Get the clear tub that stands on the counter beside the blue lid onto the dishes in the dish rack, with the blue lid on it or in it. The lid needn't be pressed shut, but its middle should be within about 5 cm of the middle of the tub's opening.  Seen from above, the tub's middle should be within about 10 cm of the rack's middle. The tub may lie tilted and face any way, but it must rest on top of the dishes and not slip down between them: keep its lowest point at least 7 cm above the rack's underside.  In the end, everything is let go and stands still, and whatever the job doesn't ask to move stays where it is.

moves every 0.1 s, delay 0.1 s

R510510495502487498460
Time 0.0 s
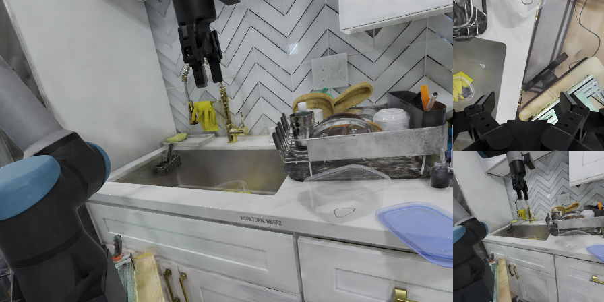C518 R490503382502600501471502404085

R519519490504474495460
R526527486506464493460
R525527486506464494473
R525528486506464494489
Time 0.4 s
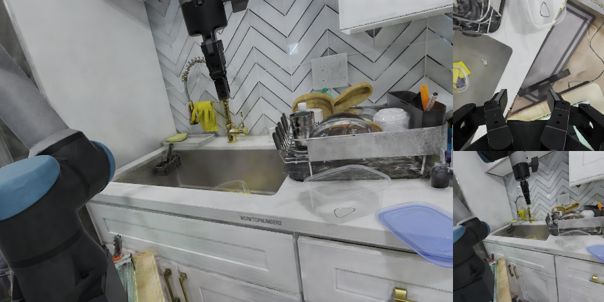C518 R499510377508599509509509401045

R525529487505465494500
R525529487505465494500
R524529487505465495500
R524529486506464495500
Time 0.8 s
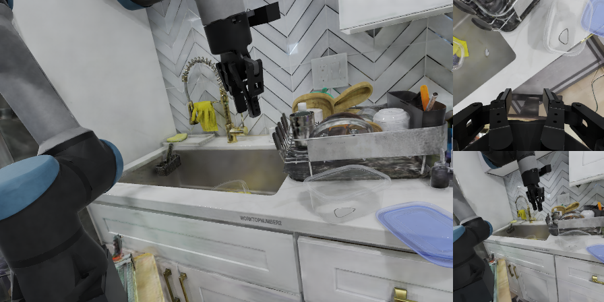C518 R508519373510598520553512416043

R524530487506464494500
R524530487506464494500
R523529487506465494500
R524528486506465494500
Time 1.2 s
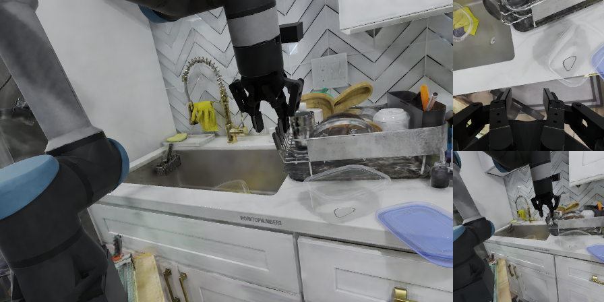C518 R518530368505595531586512450043

R524527486506465494500
R525527486506464494500
R524527487506464494500
R525528487506464494500
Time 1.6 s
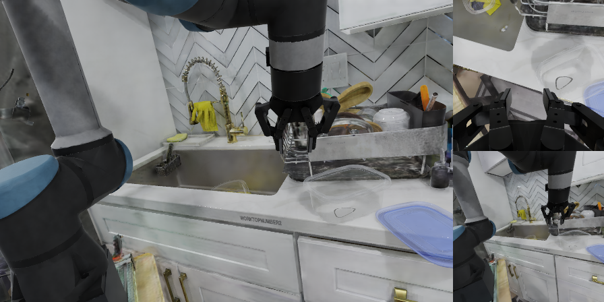C518 R527539363497592538600506494043

R524528486506465494500
R515518491504478497500
R505508496501491499500
hold
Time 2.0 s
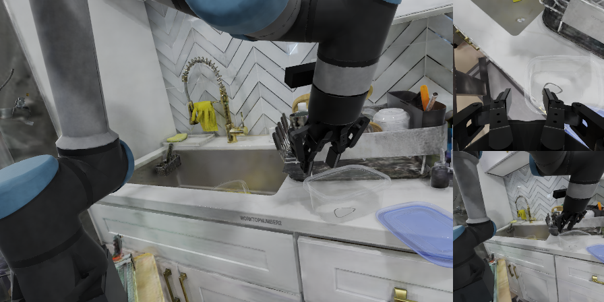C518 R533546360490591541597500524043

hold
R498501501
R498501501
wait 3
R497515508
R495529516501499500500
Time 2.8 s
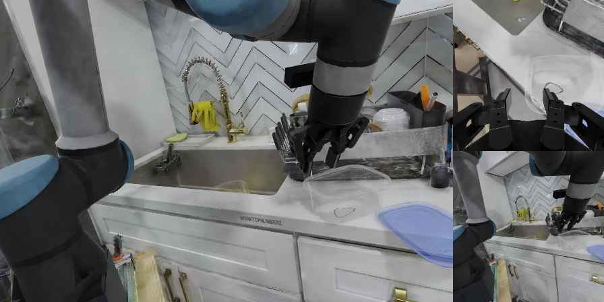C518 R533547360490591541597500524043

R495535519
R496529515
R497525512
R497525511
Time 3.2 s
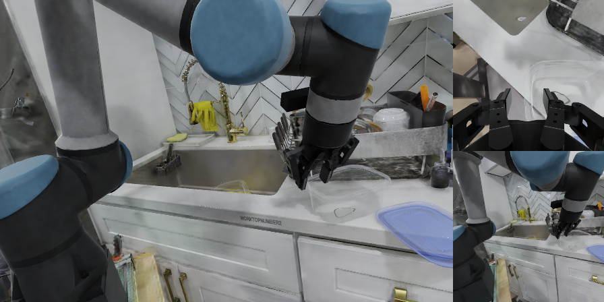C518 R531558366489591541597500525043

R499517507
R499508503
hold
hold
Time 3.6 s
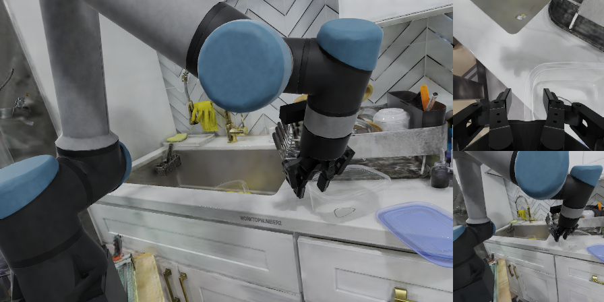C518 R531562368489590541597500525043

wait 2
R500501501500500500460
R500501501500500500460
R500500500500500500460
R500500500500500500472
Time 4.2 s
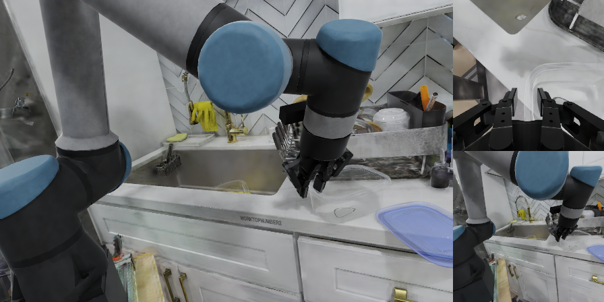C518 R531562368489590541597500525013

R500500500500500500487
R500500500500500500487
R500500500500500500487
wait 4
R501483501500501500490
R501466501500502500490
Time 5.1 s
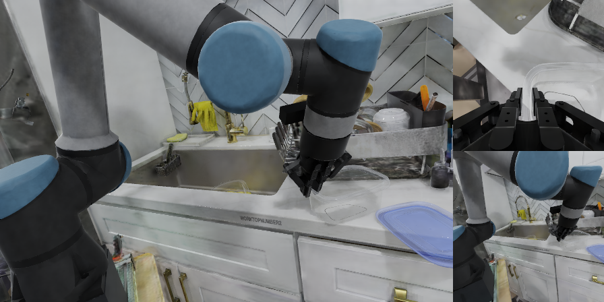C518 R531561368489590541597500525014

R501446505500506500490
R500439508500509500490
R502433514499514500490
R504432517499516499490
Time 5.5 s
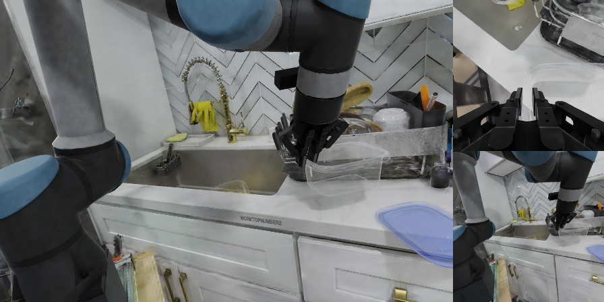C518 R531541371493590542599501515014

R505431520500518499490
R505431521500518499490
R510439531500518499490
R515448541500517499490
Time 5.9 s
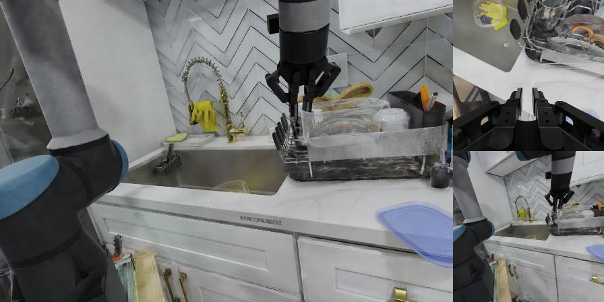C518 R532517379503591542600501491014

R522469553500514499490
R526483559500511499490
R529496563500509500490
R529499563500509500490
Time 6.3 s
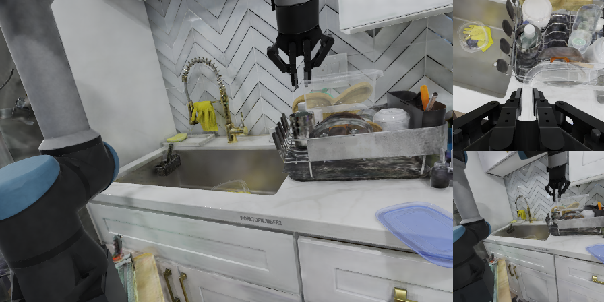C518 R541510400510591541597501476014

R528503559500507500490
R527505555500505499490
R527507549
R526509547
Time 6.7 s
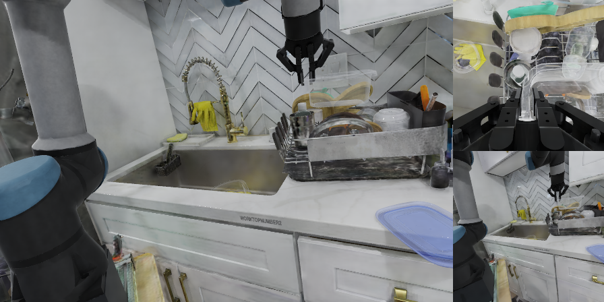C518 R550512420512591540595501469014

R526510545
R526511545
R517506529
R508502512
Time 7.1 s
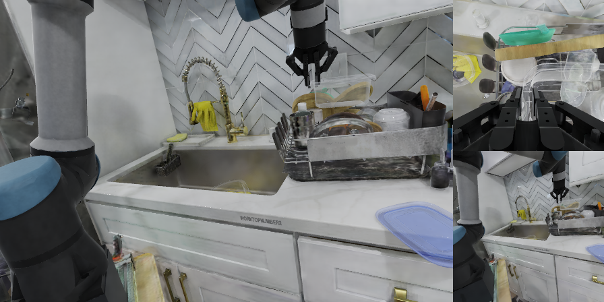C518 R558516436512591540595501469014

R501498500
R501498500
R501497500
R501498500
R501498500
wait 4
R502506504498502496490
R504513508497503492490
R504518508497503492490
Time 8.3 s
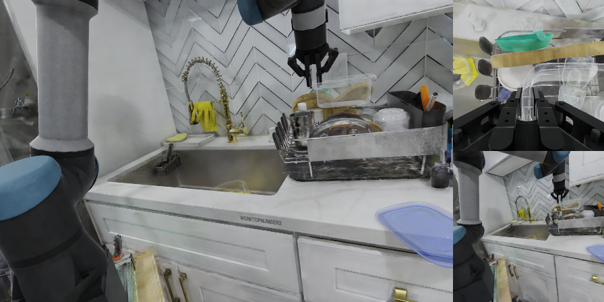C518 R560518437518591538594495467014

R502519505498501495490
R500521502
R499522501
R499519500
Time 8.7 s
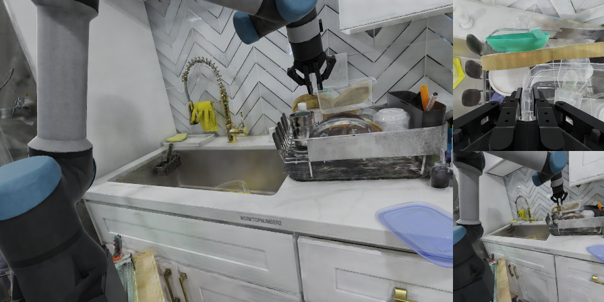C518 R560523438523590537594490466014

R499516500
R499514500
R499514500
R498511500
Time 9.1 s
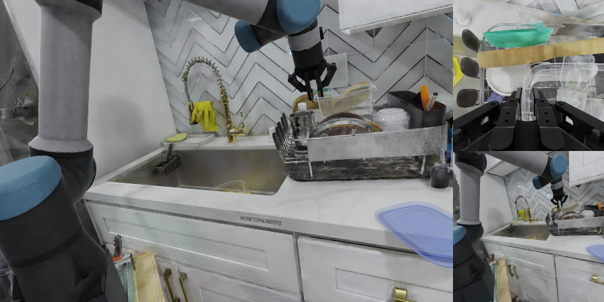C518 R561527438523590537594490466014

R498508500
R498505500
R499504500
R499504500
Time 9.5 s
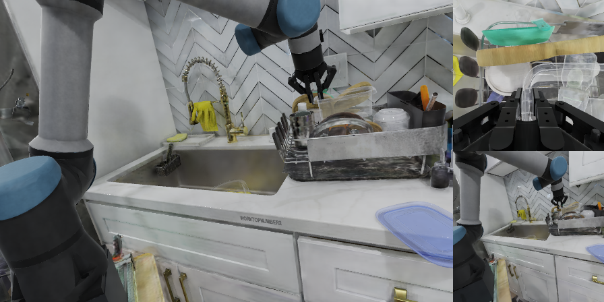C518 R560528438523590537594490466014

R499503500
R499502500
hold
hold
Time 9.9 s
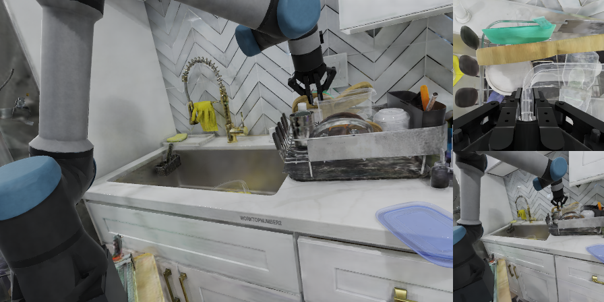C518 R560529438522590537594491466014

R500501501500500500519
R500501501500500500519
R500500500500500500519
R500500500500500500512
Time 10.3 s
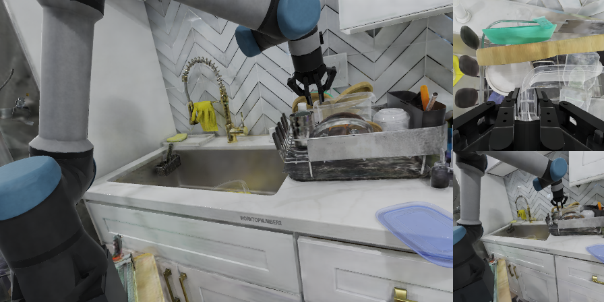C518 R560529438522590537594491466032

hold
hold
hold
hold
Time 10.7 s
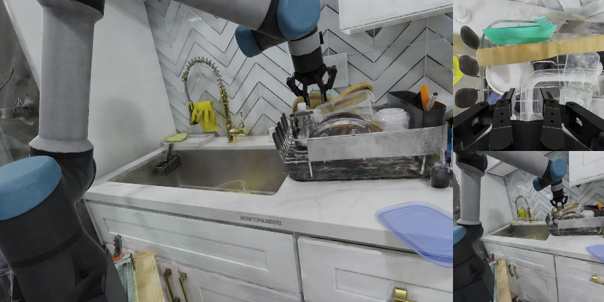C518 R560529438522590537594491466032

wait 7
R496483492500500500512
R491467484500500500512
R486463463498500496512
R485471449496501491500
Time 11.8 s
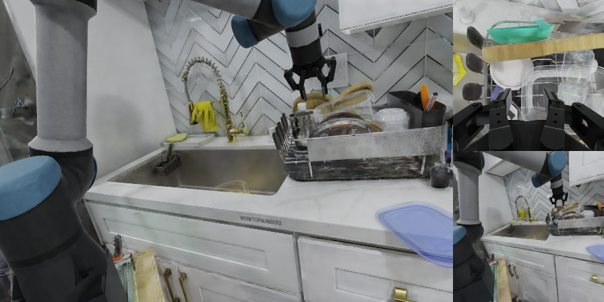C518 R557521433523590536594490466044

R484479435494501487500
R484482432493501486500
R485488429493500486500
R486492428493500485500
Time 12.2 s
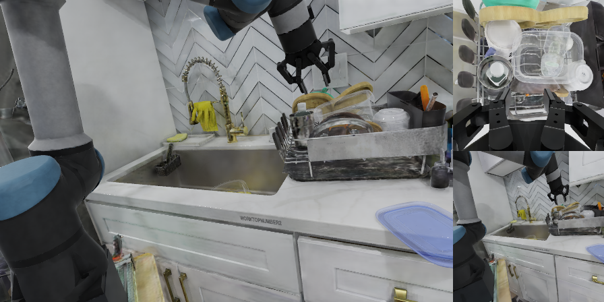C518 R552515408538588529590472467044

R490499429492500483500
R493504429490501481500
R498512431489501479500
R500516432489501478500
